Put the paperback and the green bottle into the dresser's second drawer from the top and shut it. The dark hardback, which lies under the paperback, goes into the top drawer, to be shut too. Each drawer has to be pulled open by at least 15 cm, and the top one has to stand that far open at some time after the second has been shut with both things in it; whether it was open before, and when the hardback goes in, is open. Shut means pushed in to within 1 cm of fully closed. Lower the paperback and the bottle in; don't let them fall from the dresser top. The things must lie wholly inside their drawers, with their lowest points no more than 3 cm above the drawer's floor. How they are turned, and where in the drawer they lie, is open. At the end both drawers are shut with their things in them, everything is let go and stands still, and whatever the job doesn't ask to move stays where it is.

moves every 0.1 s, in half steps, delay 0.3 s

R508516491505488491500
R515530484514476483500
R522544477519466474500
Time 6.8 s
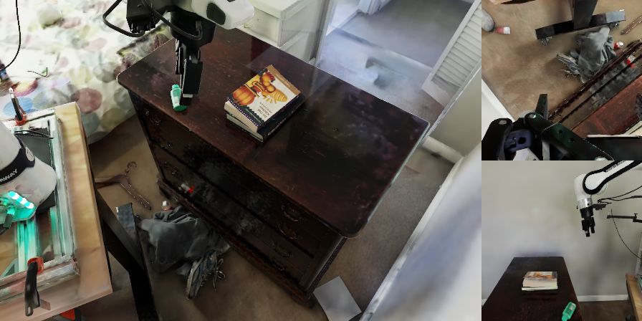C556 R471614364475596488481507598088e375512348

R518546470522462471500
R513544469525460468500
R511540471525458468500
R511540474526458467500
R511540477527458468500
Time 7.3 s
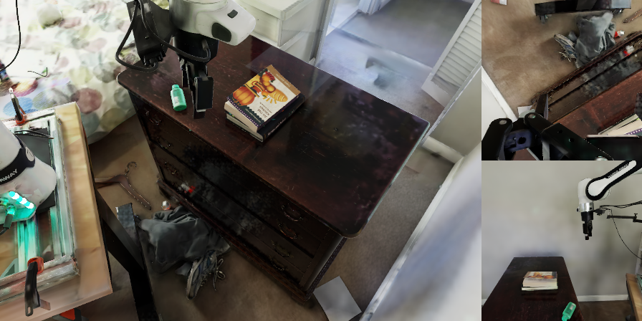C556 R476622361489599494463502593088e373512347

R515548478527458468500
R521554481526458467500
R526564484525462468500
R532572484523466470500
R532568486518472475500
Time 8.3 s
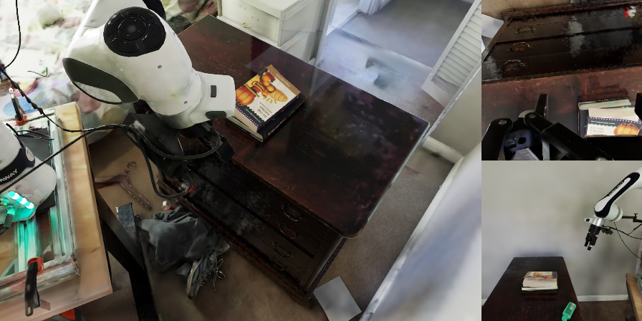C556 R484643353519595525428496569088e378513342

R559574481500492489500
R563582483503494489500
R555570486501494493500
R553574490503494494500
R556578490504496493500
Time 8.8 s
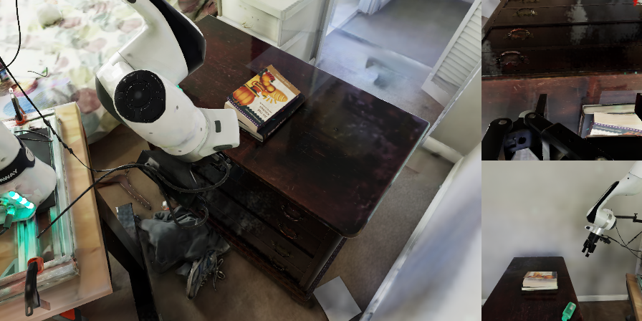C556 R489657351525591532424498565088e394516349

R559586490505496491500
R552570489506496494500
R553576487506496494500
R556578490507498493500
R561586491508498491500
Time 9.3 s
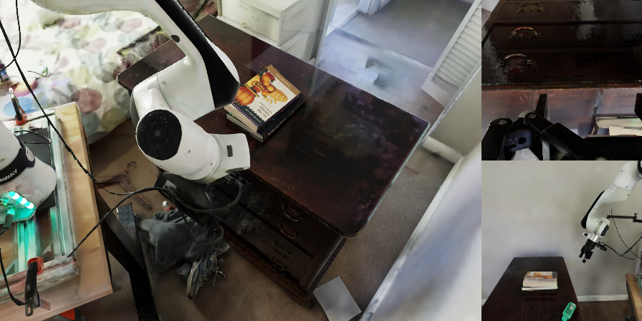C556 R496672350527590535423499563088e411525357

R552570492507498493500
R553576490507498493500
R556578490505498491500
R561586491507498490500
R552570492505498491500
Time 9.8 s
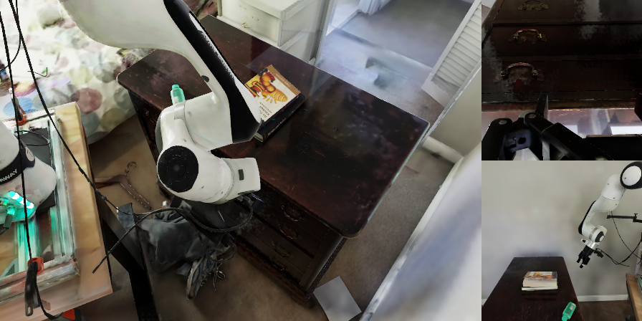C556 R501684349529588538422499563088e424534359

R553576490507500493500
R556578490508500491500
R561584491510500490500
R552570492507498490500
R553576490507498490500
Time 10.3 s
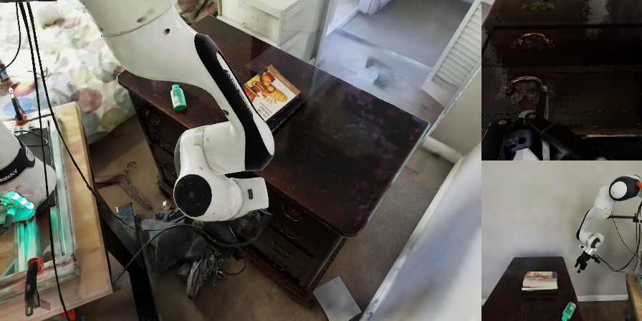C556 R508699347531586541422498563088e435547359

R556578493507498490500
R562586493508500488500
R554570493507500490500
R553576490508500491500
R556578490510500490500
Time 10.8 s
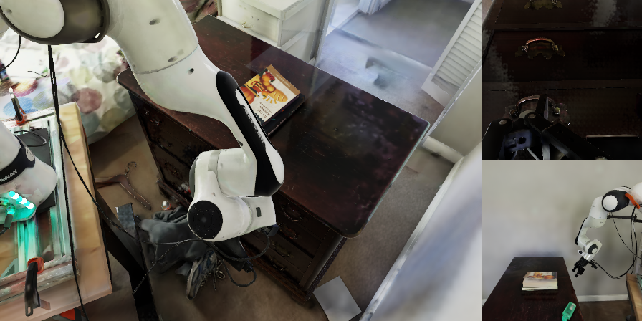C556 R514712346534583544422499563088e443560357

R561582491508500488500
R554570493507500490500
R551566493507500490500
R547556495507500490500
R547546495507500490500
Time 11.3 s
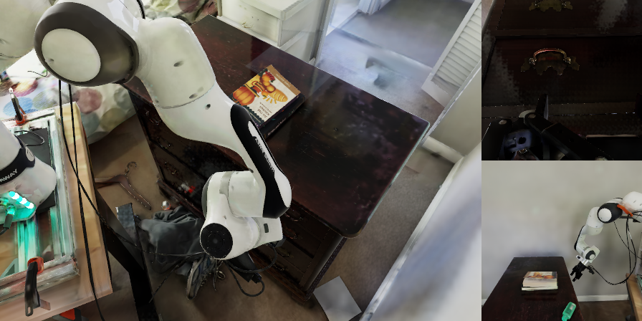C556 R519725345535581546422498563088e447573354

R542540496507500490500
R538532495505500491500
R534526496505500491500
R532522498505500491500
R531518496505500491500
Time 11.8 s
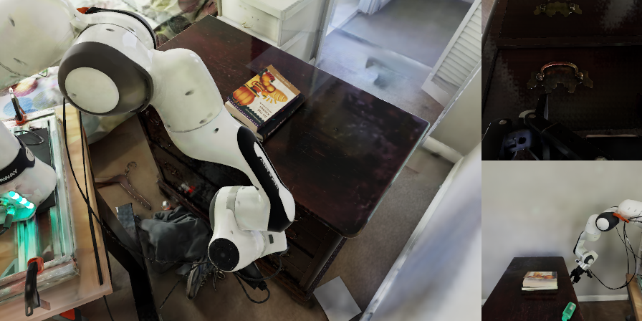C556 R524735344537579548422498563088e450584351

R530518498504500493500
R528516496504500493500e501534493
R525512499504500493500
R523508499504500493500
R520504497503500494500
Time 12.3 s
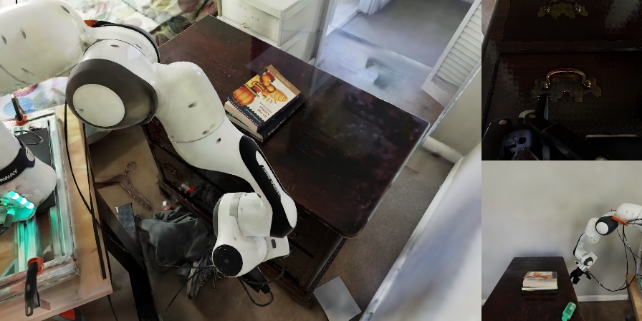C556 R526739344537579549422499562088e450589350

R518500495503500494500
R518498495
R515496495
R513498495
R508500497
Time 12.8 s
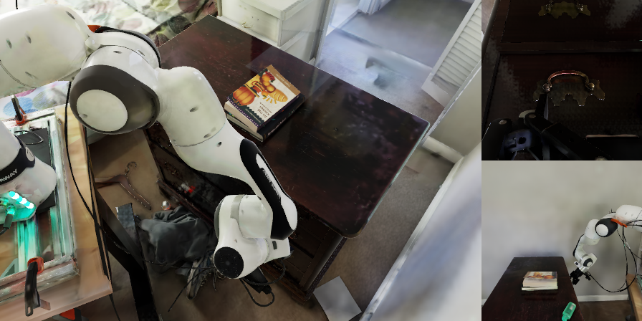C556 R527740344538578550422499562088e450592350

R504500498
hold
hold
hold
hold
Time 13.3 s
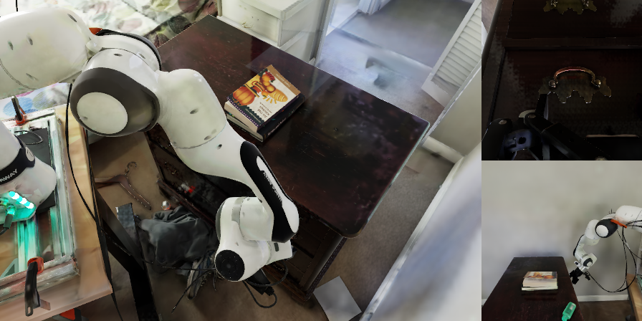C556 R529740344540577550422500562088e450593350

R513518510
R526538519
R539556526500502500500
R545570531
R539564526499506504500
R532554519497506503500
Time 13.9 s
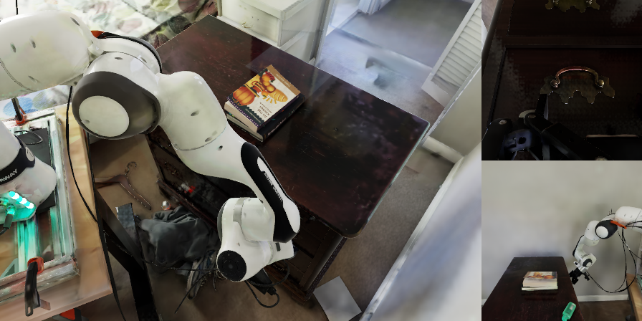C556 R531742345540576551421501561088e450597350

R526544513496506504500
R524536512496506504500
R519524507496504504500
R513516504494504503500
R507512501494504503500
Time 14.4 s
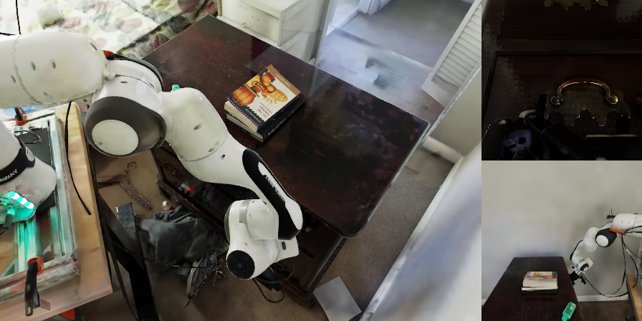C556 R536750349541575552421500562088e449607350

R506508500494504506500
R503506500496504504460
R503506500496504504460
R500506500496502504460
R497506503496502504460
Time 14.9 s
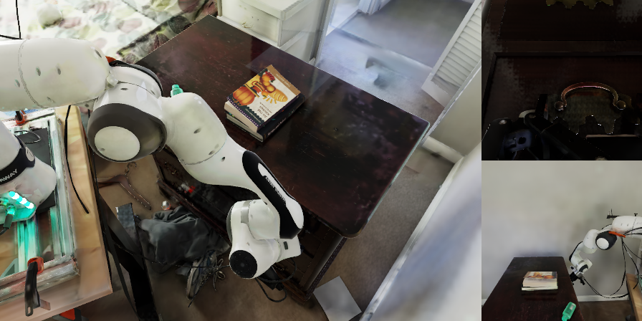C556 R537752350541575552422500562087e449610350

R504498498497502503460
R504498498497502503460e501496499
R504498498497502503460
hold
hold
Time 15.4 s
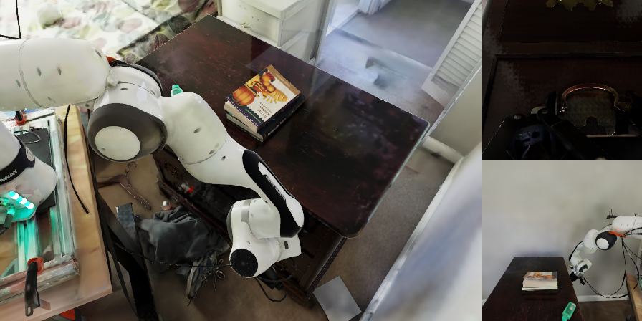C556 R537752350541575551422499563072e449610350

R504498498
R504498498
R490498482
R476498467
R457498443
R438498420
R422498399
R409498384
R405498377
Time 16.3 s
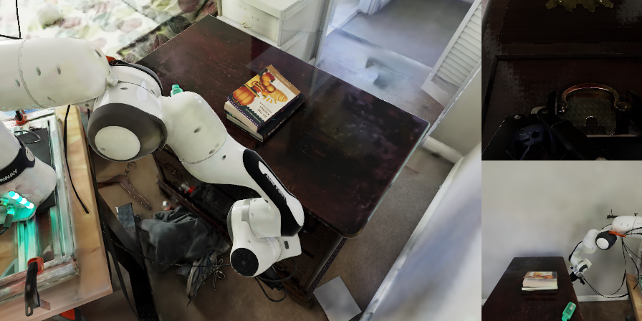C556 R537752350540576551422499563072e449609349

R403498375
R421498397e500464445
R421498400e499468449
R422498402
R419498396
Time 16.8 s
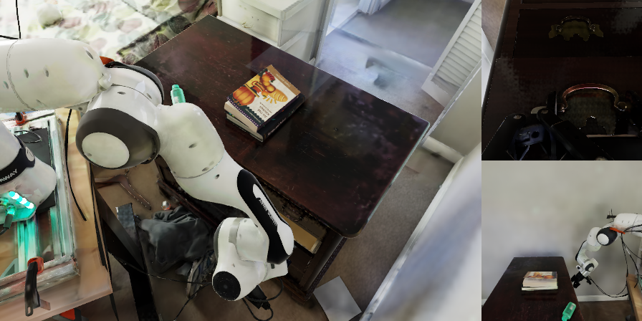C556 R525752335541575552422499563072e449605342

R431498413
R427498406
R422498402
R417498396
R428498410
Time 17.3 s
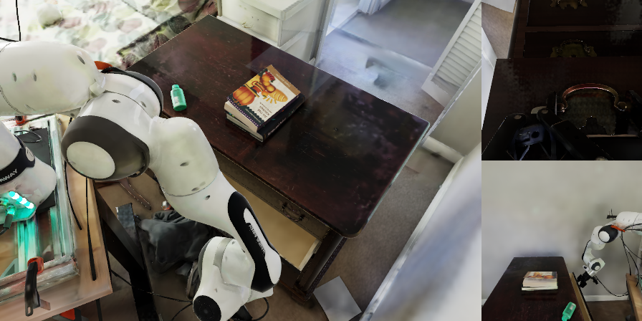C556 R516752324541575552422499563072e449602335

R425498407
R424498403
R420498399
R433498414
R433498417
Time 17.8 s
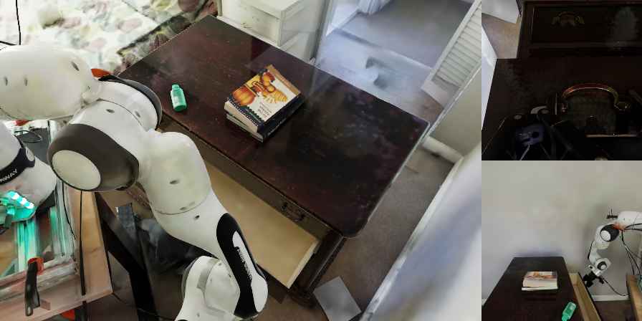C556 R507752312541575552422499563072e448601329

R439498422
R443498429e494498478
R447498436e494500480
R455498443
R461498452
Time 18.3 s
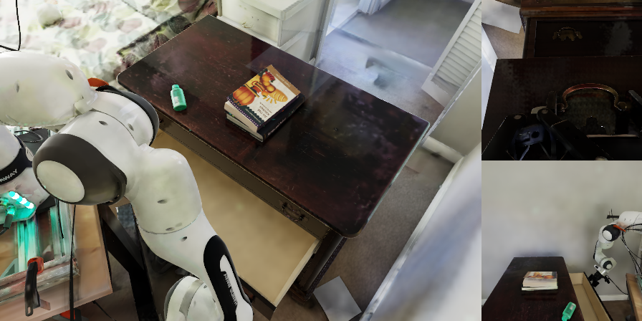C556 R499752302540576552422499563072e446601324

R466498460
R471498464
R480498475
R485498483
R491498489
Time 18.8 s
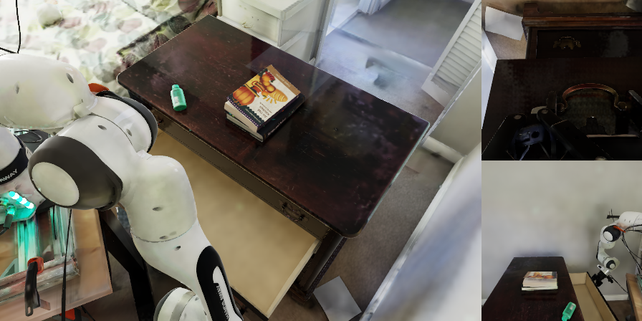C556 R494752296540576551422499563072e446602323

R493498490
R493498490
R493498490
R493498490
R493498490
R493498490
R493498490
R493498490
R493498490
R493498490
R493498490
R493498490
R493498490
R493498490
R490498488499502499516
R487498485499502499516
R474452472494506503516
R464408463490510507511
R461360483489512509500
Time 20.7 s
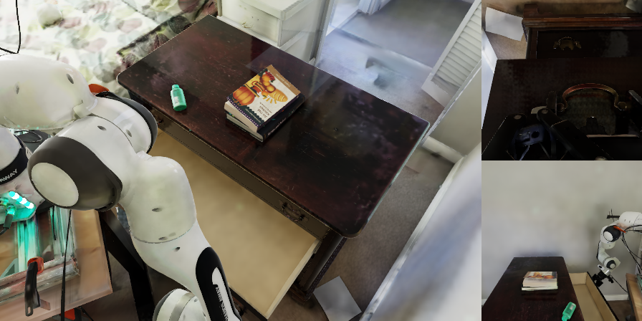C556 R493753295540577551422499563077e446600323

R464324512490512507500
R471350533494508506500
R465350563497504506500
R455352579499502507500
R454384566500502506500e482374563
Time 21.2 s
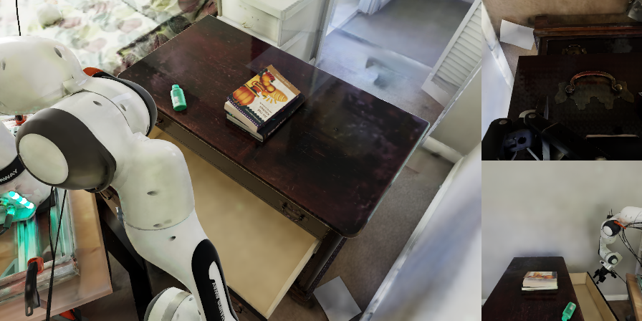C556 R491740288539581543425501566088e447590325

R454382586502498504500e474372571
R453380605502492504500
R452378629500488503500
R459402604500490503500
R458400611501488501500
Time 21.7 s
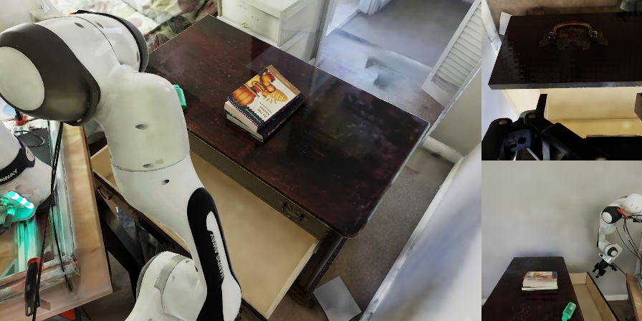C556 R489720299537583541424501565088e445568338

R454396619501486501500
R451388630501484501500
R457406603501488501500
R456400610503488500500
R454398616503486500500
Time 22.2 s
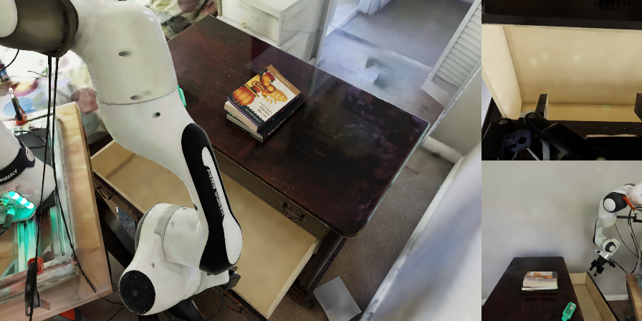C556 R487706318531585542418502557088e439552350

R450390629501484501500
R455410600503488500500
R455404609503486500500
R451402613503486500500
R448394627503482503500
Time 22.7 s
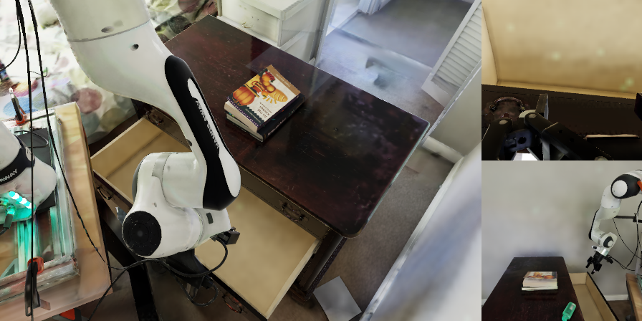C556 R486694335527586543413503549088e429539357

R452414600504488501500
R450410607504486501500
R446408612504484501500
R444414612503482503500
R444420612503482500500
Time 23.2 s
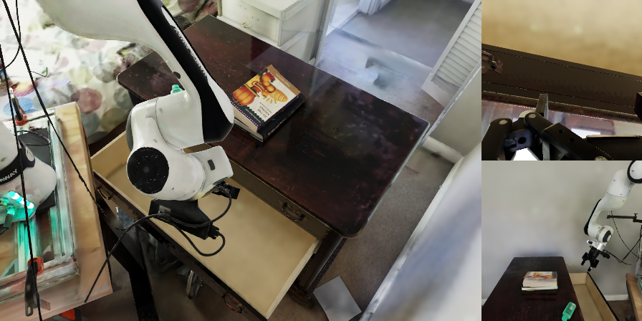C556 R484680354522587543409503540088e414527361

R442428605503484500500
R444448576503488503500
R440456572503486503484
R438462574502482504484
R436464582500480503486
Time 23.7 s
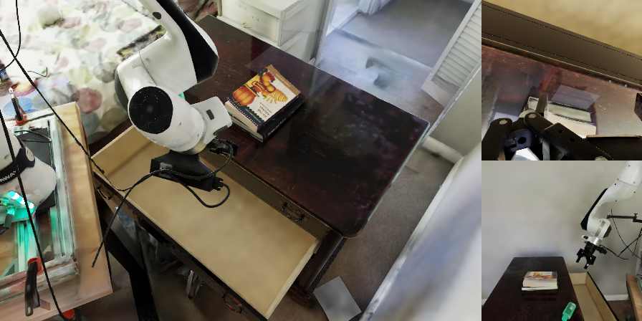C556 R481667373518588544405504531088e401519359

R441470571500484503500
R437476572500482503500
R433480574499478504500
R429484581499474504500
R437486564499480504500
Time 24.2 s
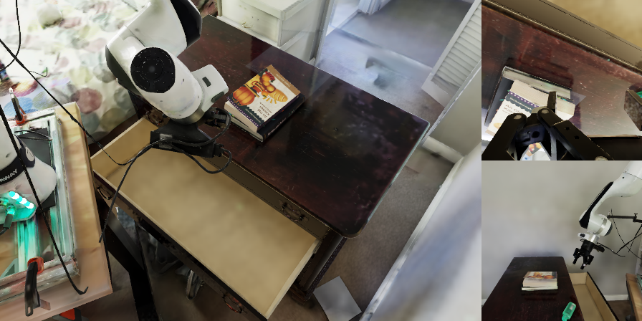C556 R477661389513589545402504520072e394516357

R434494564497478503500
R428498564496476504500
R424502571494472503500
R432502557496478504500
R434508558494476503500
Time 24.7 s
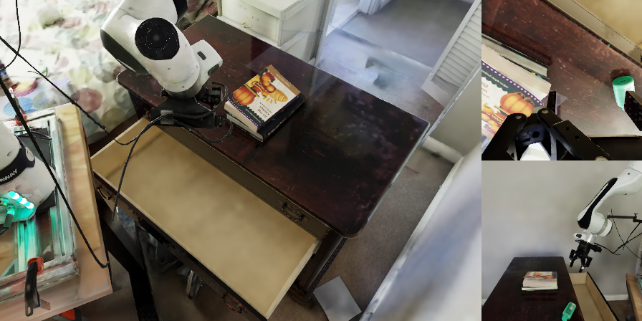C556 R471660403506590544400503506072e392516359

R434512558494474503500
R432516563493472504500
R442518552493476504500
R450520547493480504500
R459520538493482504500
